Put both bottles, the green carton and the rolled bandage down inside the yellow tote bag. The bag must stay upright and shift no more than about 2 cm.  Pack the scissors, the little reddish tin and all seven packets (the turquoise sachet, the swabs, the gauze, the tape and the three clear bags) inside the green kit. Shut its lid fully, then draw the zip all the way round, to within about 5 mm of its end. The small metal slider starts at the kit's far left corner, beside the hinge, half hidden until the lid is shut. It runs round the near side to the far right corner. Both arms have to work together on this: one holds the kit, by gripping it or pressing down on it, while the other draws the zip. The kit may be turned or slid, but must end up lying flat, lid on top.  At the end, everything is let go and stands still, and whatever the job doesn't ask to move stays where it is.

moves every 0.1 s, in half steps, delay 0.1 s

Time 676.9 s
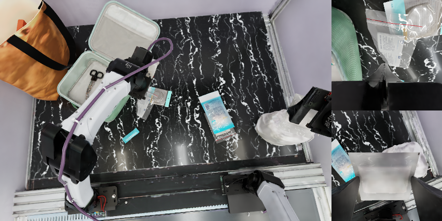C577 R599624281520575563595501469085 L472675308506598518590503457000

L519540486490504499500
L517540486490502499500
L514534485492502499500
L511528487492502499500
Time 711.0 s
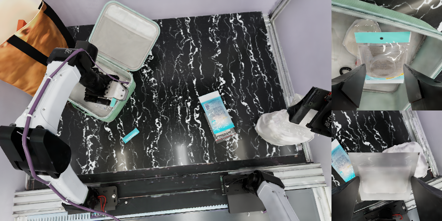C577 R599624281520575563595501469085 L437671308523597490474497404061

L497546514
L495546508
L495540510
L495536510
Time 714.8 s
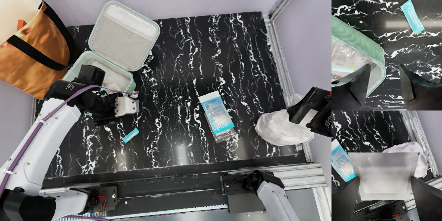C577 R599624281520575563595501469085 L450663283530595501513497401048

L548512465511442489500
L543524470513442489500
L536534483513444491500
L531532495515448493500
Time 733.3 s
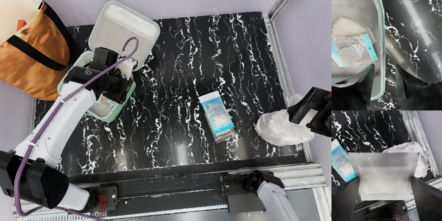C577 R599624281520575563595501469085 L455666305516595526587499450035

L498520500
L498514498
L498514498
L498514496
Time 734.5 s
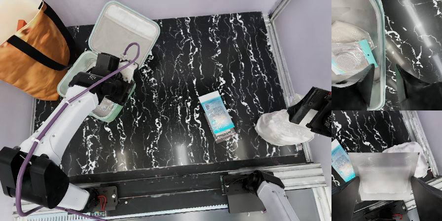C577 R599624281520575563595501469085 L455672306516594528587500450035

L496502496500498500465
L498498500502498500478
L500498498500498500494
L498498498500498500494
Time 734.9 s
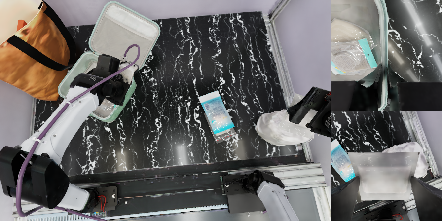C577 R599624281520575563595501469085 L455673305516595528587500451007

L498498498500498500494
L498498498
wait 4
L524496482500496500494
L550494467500494500494
L571494453500492500494
L584494448500494500494
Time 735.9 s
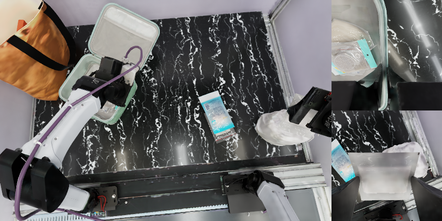C577 R599624281520575563595501469085 L458673303515595529588500453007

L583494452500492500494
L577494455500490500494
L575494457502488500494
L575494455502490500494
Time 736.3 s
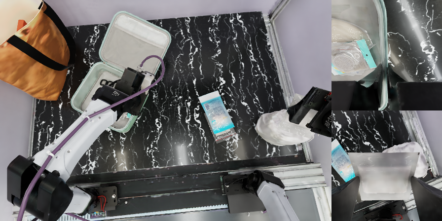C577 R599624281520575563595501469085 L471673295514595528590500455007

L575494453502490500494
L577492453502490500494
L575492455502488500494
L575492457502488500494
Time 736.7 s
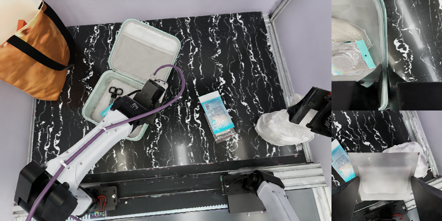C577 R599624281520575563595501469085 L484673286513595529591500458007

L574492459502486502494
L576492461502486502494
L576494467502488502494
L563498474502488502494
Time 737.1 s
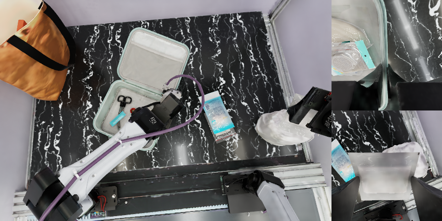C577 R599624281520575563595501469085 L496672277513595529593499462007

L552496483502490504494
L533496495502492504494
L528496497502494504494
L524498496502496504494
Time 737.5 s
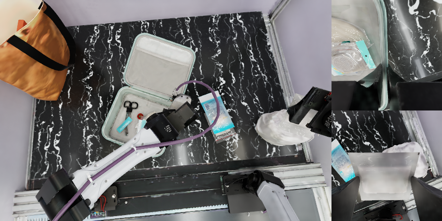C577 R599624281520575563595501469085 L503672273512595530594499466007

L525498494502496504494
L525498494
L522498496
L522496498
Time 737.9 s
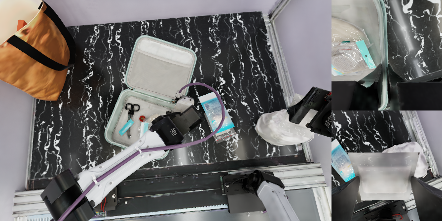C577 R599624281520575563595501469085 L507672271511595530595499468007

L520498498502500504494
L520498498
L516498500
L512498503
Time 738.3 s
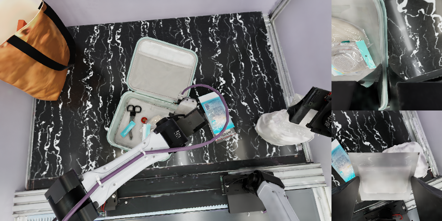C577 R599624281520575563595501469085 L509672270511595530595499470007

L510498505
L507498507
L506498505502502504524
L502498504504502504524
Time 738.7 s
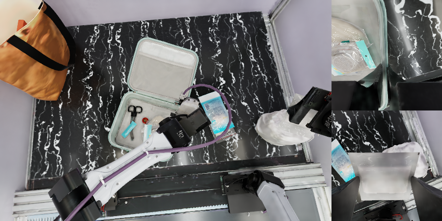C577 R599624281520575563595501469085 L510673270510595530595499470007

L500496504504502502521
L494502503
L490506501
L490506501
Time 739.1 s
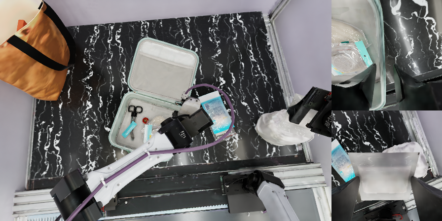C577 R599624281520575563595501469085 L511671271510594531595500470029

L492506501
L492506499
L494506497
L494506497
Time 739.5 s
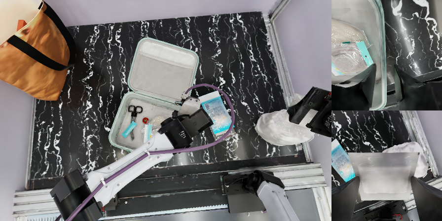C577 R599624281520575563595501469085 L511671271510594532595500470029

L494506495
L496504498
hold
hold
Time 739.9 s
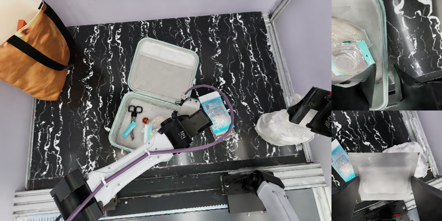C577 R599624281520575563595501469085 L510672270509595531595501469029

hold
R474506499500490500500 L500470500
R448512499498482500500 L498438500
R446512499498482500500 L500434500
R438518494496482498500 L488424501502496496500
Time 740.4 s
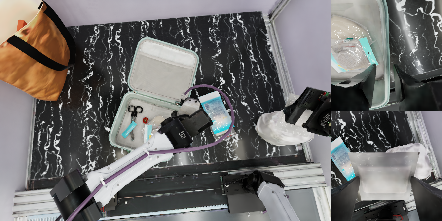C577 R594624281515575565597501477085 L510670270508595531595502469029

R438524492494484497500 L464428496502492496500
R429530491492482497500 L436428494504484498500
R423530490494480497500 L418426496509478495500
R455522491494492497500 L430444499509480495500
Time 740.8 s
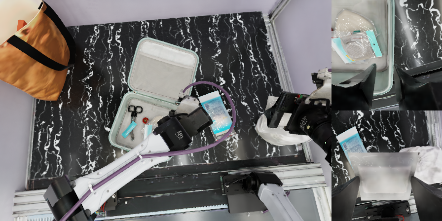C577 R581626281505576565600500492085 L506663269507595531596503471029

R459522492496492496500 L426456499506478497500
R456520496496492496500 L428462501506476497500
R460520496496492496500 L436470500504478496500
R450520499496488496500 L428462499506476497500
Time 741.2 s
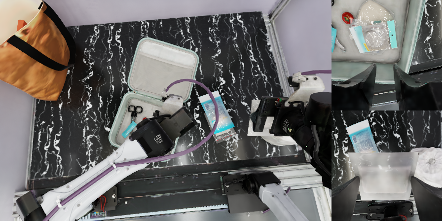C577 R571629280498577564600500503085 L495658268504594533597504478029

R448524501496490496500 L424456498509476495500
R459522504496492496500 L436466498507478495500
R449524505498488496500 L430464497508476497500
R445524507498488496500 L430464497508476497500
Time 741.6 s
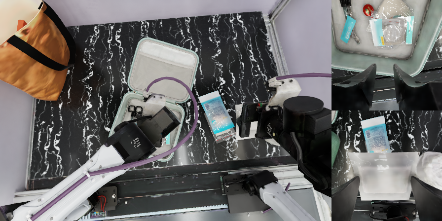C577 R562630279491578562599500514085 L485653267501593536599504486029

R429528505499482494500 L416464494508472497500
R419528506498478496500 L404460495508470497500
R451520509500490496500 L430466497506476497500
R453518509500492496500 L430468495506478499500
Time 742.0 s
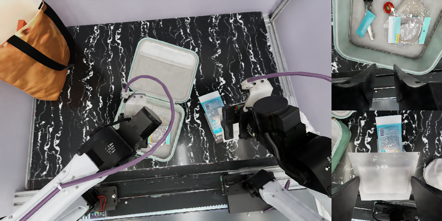C577 R550634278484580558596499528085 L473649266498592539600503497029

R445520509500488496500 L428474493504478498500
R455518508502490496500 L438482494504480500500
R443518508502486498500 L428472493506478499500
R441514508502486498500 L426468493506478499500
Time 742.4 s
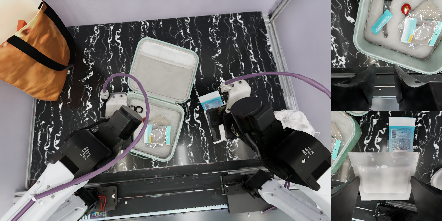C577 R541637278479581555593498537085 L464645266495591540600503506029

R451514507502490498500 L438478494504482498500
R441514508500484496500 L431474491506482501500
R435508510502484500500 L429476489504482500500
R419508510504478500500 L415472490506478503500
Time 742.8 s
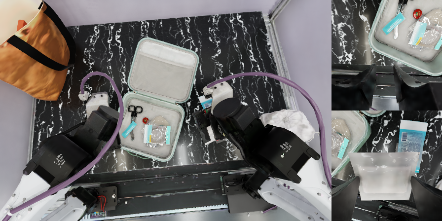C577 R534640278476582552589498545085 L454642265492590542599502515029

R405506509504472502500 L407468489506476501500
R404500511504472504500 L407468487506480503500
R406496511504472504500 L407470487504482502500
R425492511506476505500 L429476487502488500500
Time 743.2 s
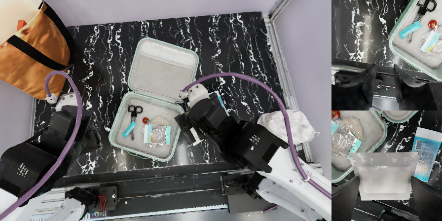C577 R521644278472584546583497556085 L440637264485589543596502529029

R423494506504474504500 L435474488502490498500
R419496506504472504500 L435470490504490496500
R431492507504478504500 L450472493506494497500
R425498505504476504500 L448466495508492497500
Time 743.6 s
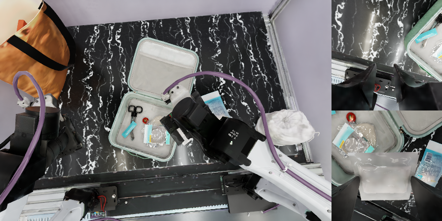C577 R511646278466584542576498565085 L427635262479589541592504539029

R421498502502474504500 L446460497511492495500
R433494503504478504500 L454464501509492495500
R423498504502474504500 L476470504509498495500
R421500502502472504500 L504480504509508495500
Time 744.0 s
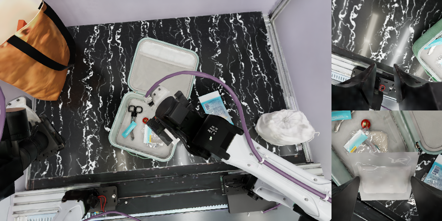C577 R502648278462585538569498573085 L417632261475588540588504547029

R405500503502468504500 L512484505509508495500
R398506500500464504500 L509484507509506495500
R398508498500464502500 L509484507509504495500
R400506498500464502500 L507486507506502497500
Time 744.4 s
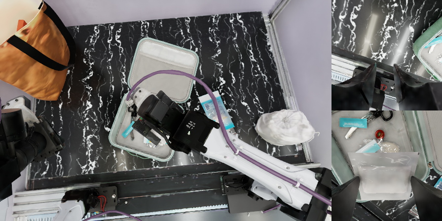C577 R489651278458585531558499581085 L418632261477588541590503544029

R400506496500464502500 L505488507506500497500
R402506494500462502500 L502492504
R408512491498462500500 L502498504
R415516490496462498500
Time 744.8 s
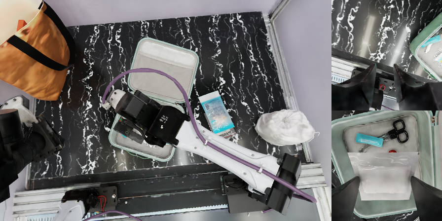C577 R474653279452585524545500589085 L419630261479588543590500543029

R433528487496468498500
R447538487496472496500
R471552485496480496500
R477558490498486498500
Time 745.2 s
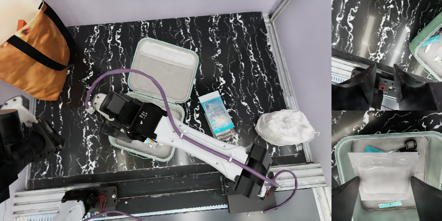C577 R463659279451586516532501595085 L419630261479588543590500543029

R485566492500490502500
R488578495500494502500
R493590493
R490588495
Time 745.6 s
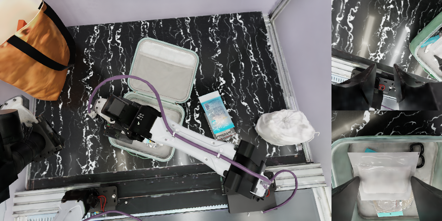C577 R462668278451586513530502595085 L419630261479588543590500543029

R488576497502496504500
R488564497502496504500
R488540497502496504500
R488522495502496504500
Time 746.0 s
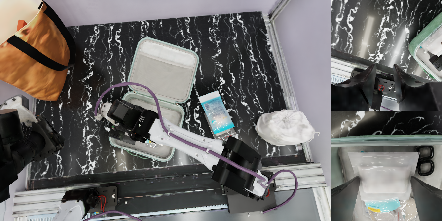C577 R463678278452587513530502595085 L419630262479587544590500543029

R495514493500496502514
R499514492
R501514490
R501516490
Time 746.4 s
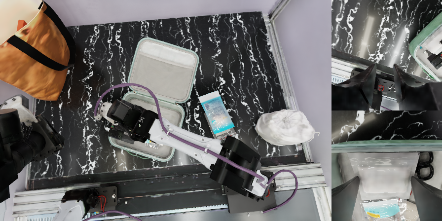C577 R461679279449585514530501596086 L419630262479587544590500544029

R503514490
R501512492
R492508499
R479504506
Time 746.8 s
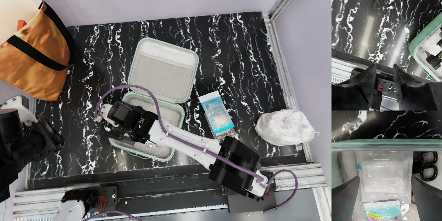C577 R461681278450586513528502596086 L419630262479587544590500544029

R469500511
R460486514
R467476513
R481474508
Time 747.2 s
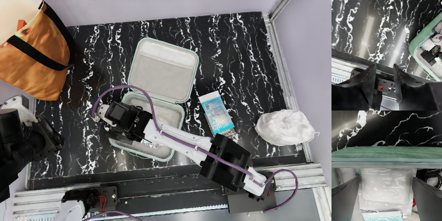C577 R458684279451586512527502596086 L419630262479587544590500544029

R491478505
R498474504
R500468504
R502464502
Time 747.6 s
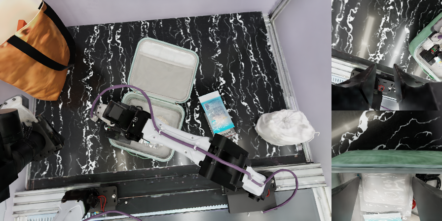C577 R457684279451586512527502596086 L419630262479587544590500544029

R504458502
R504452502
R504450502
R504450504
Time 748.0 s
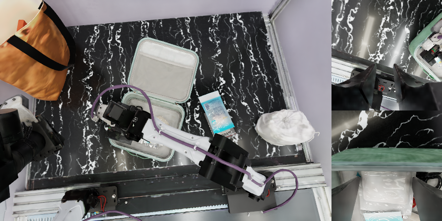C577 R458684278452587511527503596086 L419630262479587544590500544029

R502448504504500504500
R499448506503500506500
R499448506503502506500
R497448506503502506500
